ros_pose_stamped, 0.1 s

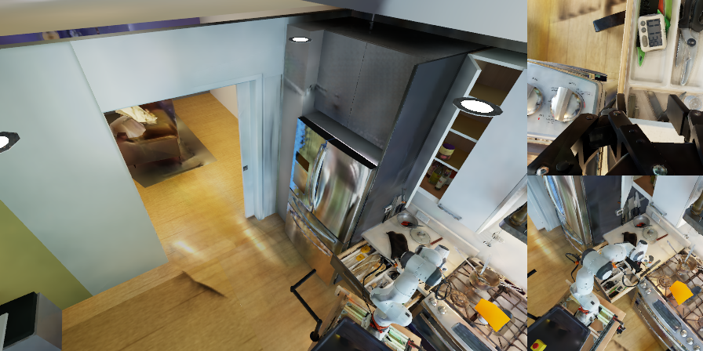R 467 -146 149, -30 -4 -95, 25 96 -12, 45. Camera -1034 161 2027, 58 49 -65, 65 -76 0
pose: {position: {x: 0.4671, y: -0.1455, z: 0.1486}, orientation: {x: -0.133, y: -0.979, z: 0.040, w: 0.146}}
gripper: {position: 0.0446}

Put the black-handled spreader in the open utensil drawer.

pose: {position: {x: 0.5313, y: -0.1895, z: 0.1014}, orientation: {x: -0.141, y: -0.975, z: 0.070, w: 0.160}}
gripper: {position: 0.0443}
